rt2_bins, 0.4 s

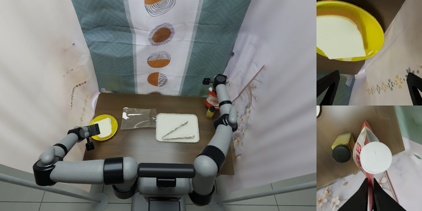R 589 -382 209, 3 -13 -99, 88 -46 9, 5. L 333 454 141, 44 19 -88, -31 95 5, 89. Camera -120 32 1186, 53 -1 -85, 0 -100 1

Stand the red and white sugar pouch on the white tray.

0 139 201 135 128 133 172 255 128 128 128 128 128 128 1
